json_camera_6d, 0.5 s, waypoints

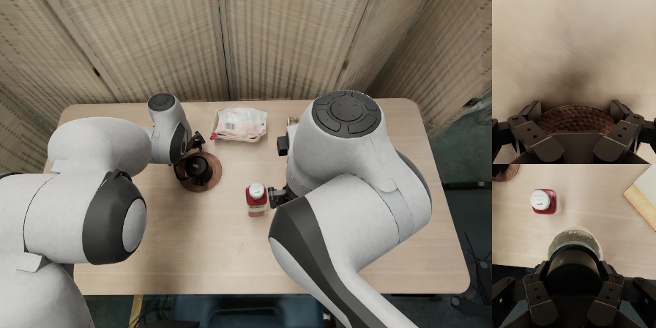R 110 84 585, 2 42 91, 99 -10 2, 61. L -206 -26 1004, 2 40 92, 79 -57 23, 85. Camera 901, -3 -42 -91
{"right": {"position": [0.110, 0.084, 0.585], "rotation": [-0.105, -0.901, 0.422, 0.994, -0.105, 0.023], "gripper": 0.061}, "left": {"position": [-0.206, -0.026, 1.004], "rotation": [-0.612, -0.720, 0.328, 0.791, -0.567, 0.230], "gripper": 0.085}}

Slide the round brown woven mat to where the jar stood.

{"right": {"position": [0.110, 0.084, 0.585], "rotation": [-0.105, -0.901, 0.422, 0.994, -0.106, 0.022], "gripper": 0.021}, "left": {"position": [-0.189, 0.011, 0.985], "rotation": [-0.574, -0.733, 0.364, 0.818, -0.531, 0.221], "gripper": 0.085}}
